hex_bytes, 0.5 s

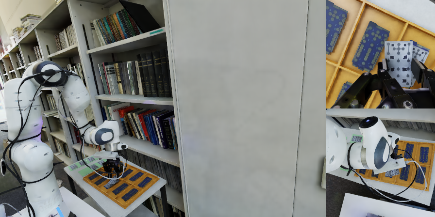R -366 615 896, -7 97 -23, -97 -1 25, 42. Camera 643, -3 25 97, 99 12 0

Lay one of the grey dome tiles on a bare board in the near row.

9074AC83C772805AA1A80
